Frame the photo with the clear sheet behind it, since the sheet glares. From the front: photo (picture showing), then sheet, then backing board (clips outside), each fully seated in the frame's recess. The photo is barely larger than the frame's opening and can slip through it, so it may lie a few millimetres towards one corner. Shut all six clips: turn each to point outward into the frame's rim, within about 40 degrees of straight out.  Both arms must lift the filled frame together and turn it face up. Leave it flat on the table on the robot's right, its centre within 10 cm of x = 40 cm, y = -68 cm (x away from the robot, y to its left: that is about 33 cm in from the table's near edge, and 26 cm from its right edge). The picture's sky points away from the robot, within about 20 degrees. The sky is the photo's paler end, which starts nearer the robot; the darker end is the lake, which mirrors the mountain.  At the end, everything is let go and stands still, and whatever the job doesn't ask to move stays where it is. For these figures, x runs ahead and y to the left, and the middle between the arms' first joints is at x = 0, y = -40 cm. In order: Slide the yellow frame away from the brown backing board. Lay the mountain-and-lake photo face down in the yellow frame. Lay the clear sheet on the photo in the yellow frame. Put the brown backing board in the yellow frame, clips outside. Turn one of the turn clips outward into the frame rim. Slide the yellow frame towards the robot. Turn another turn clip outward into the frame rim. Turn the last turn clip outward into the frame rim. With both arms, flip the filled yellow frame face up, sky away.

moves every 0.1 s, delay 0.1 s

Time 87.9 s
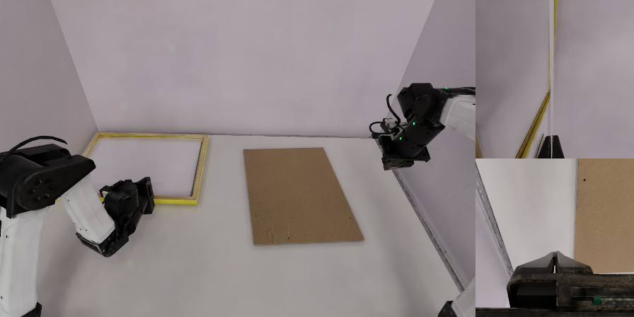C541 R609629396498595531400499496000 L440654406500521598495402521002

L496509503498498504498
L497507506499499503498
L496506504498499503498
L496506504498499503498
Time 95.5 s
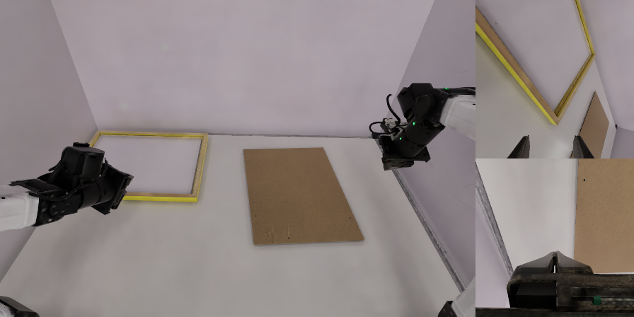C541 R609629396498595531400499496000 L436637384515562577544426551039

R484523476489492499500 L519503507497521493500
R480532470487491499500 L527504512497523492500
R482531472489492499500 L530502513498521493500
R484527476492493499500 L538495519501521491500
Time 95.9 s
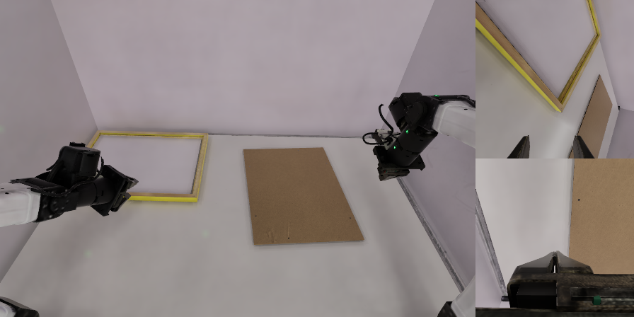C541 R605636389497598521400499491000 L440642383530567569549428549039

R485523480496494500500 L542488525504520490500
R486521483497495500500 L540487527505518490500
R486519484498495500500 L543490527505518490500
R486517488500495500500 L547491526505518490500
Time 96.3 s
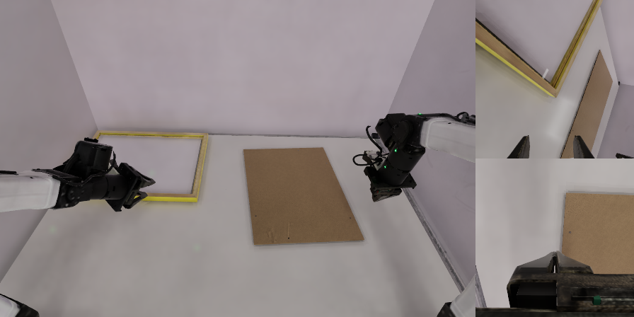C541 R601646381497599511401499486000 L450645387545566560552426543039

R486520487499496500500 L551492527505519490500
R486522486498496500500 L554493527505519490500
R486523488498496500500 L554494526505519490500
R487524488498496500500 L553495525505519490500
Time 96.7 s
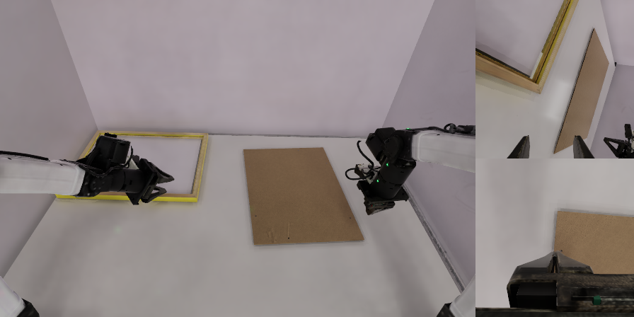C541 R598653376497600507402498481000 L463647393559563551553423535039

R490518492 L542493520505515491500
R491521493497497500500 L541494519505515491500
R492525494496497499500 L543496519504515490500
R492533491493496499500 L549498523504517490500
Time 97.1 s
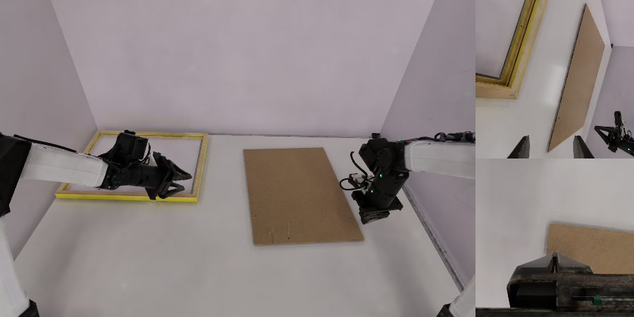C541 R595659374497600506403498477000 L475649398569559542552419528039

R493530490493496499500 L541498518504514491500
R496523493495497499500 L540501515503515491500
R497516497 L541501515504516490500
R497515499 L548503520504518489500
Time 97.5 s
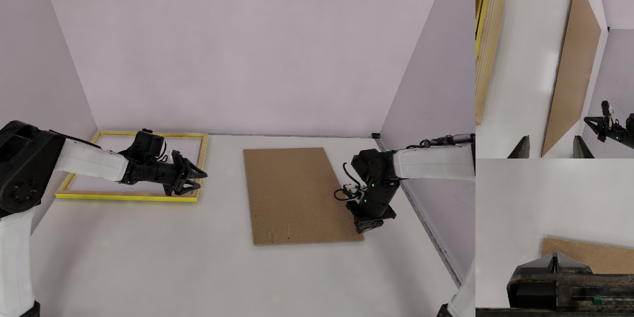C541 R594666371498600501403498476000 L486652403577555533550416522039

R498514497 L538502514503514491500
R498516496 L537505510503516491500
R498516496 L536505510503517490500
R498517497 L539505514503518489500
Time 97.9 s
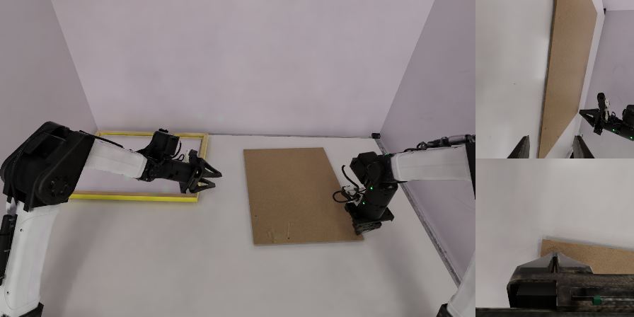C541 R594669372498600502403498475000 L497656407584549523547413515039

R498514496 L529507507502514491500
R498513496 L523510500500511494500
R498512496 L519508498500509495500
R498514496 L520506503502508495500
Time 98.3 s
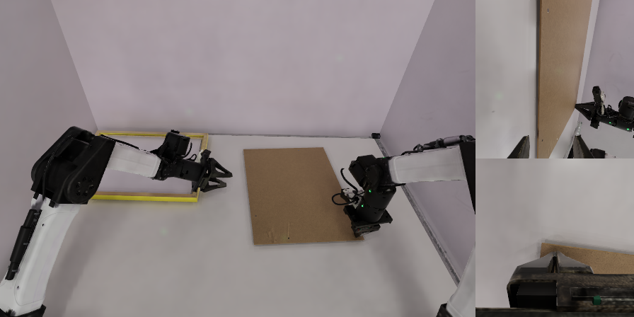C541 R594671372498600501403498475000 L505660410589544514543410509039

R498515496 L518508503501507495500
R498516496 L515509501501506496500
R498517496 L513507502501505496500
R498517496 L513503503502505496500
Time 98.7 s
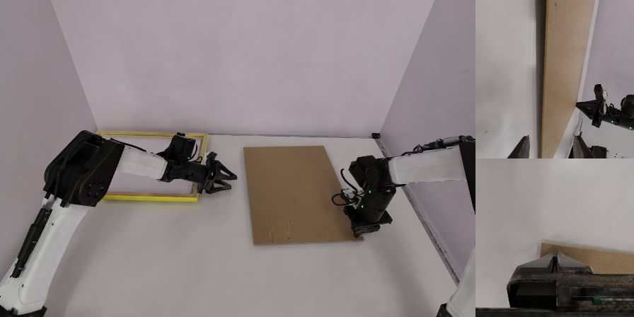C541 R594672372498600502403498475000 L509663410590542510542409508039

R498517496 L514501504502505495500
R498518496 L514501503502505495500
R498519495497499500500 L512502502502505496500
R498518496497499500500 L510501501502504496500
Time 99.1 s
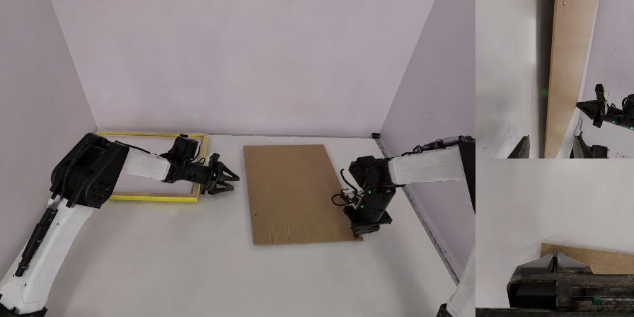C541 R593672372498600502403498475000 L511665411591541509540409507039

R498519495497499500500 L508498501502503497500
R498519495497499499500 L507497501502503497500
R498518495497499499500 L507497501502503497500
R498519495497499500500 L507497501502503497500
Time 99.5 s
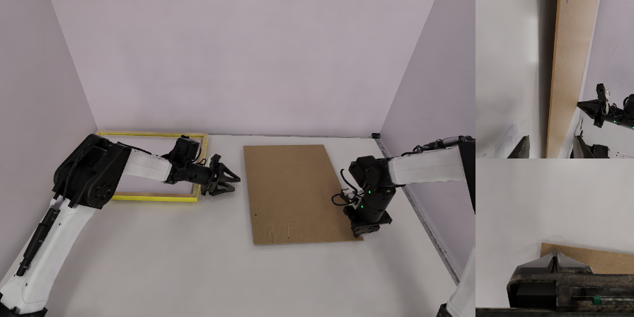C541 R593672372498600502403498475000 L511666411591541508540409507039

R498519495497499500500 L506497501502503497500
R498519495497499500500 L504499500501502498500
R498518495497499499500
R498518495497499499500
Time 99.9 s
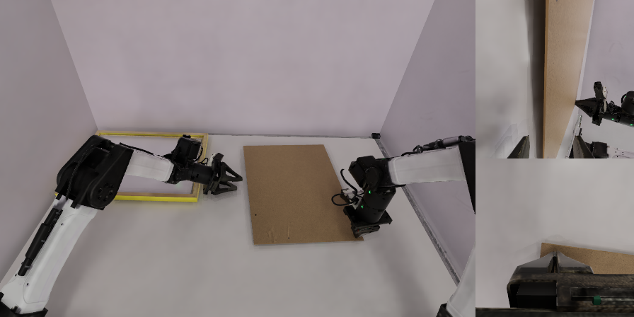C541 R593672372498600502403498475000 L513665411592538506538408505039

R498519495497499500500
R498518495497499500500
R498518495497498500500
R498519495497499499500
R498519495497499499500
R498519495497499500500 L501504501500499502500
R498519495497499500500 L503507501500499503500
R498519495497499500500 L506510501500499503500
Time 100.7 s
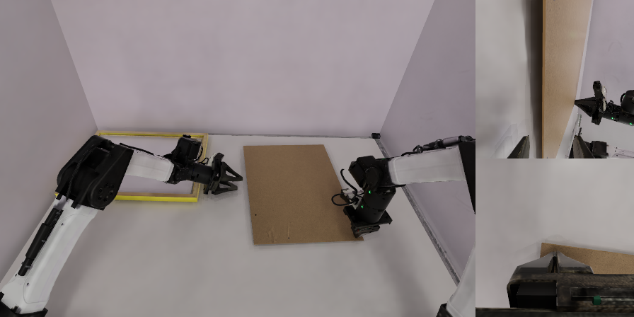C541 R593672372498600502403498475000 L513665411592538506538407504039

R498518495497499499500 L507514500499499504500
R498518495497499499500 L508516500498498501500
R498518495497499499500 L508515501498498498500
R498519495497499500500 L510511502498497497500
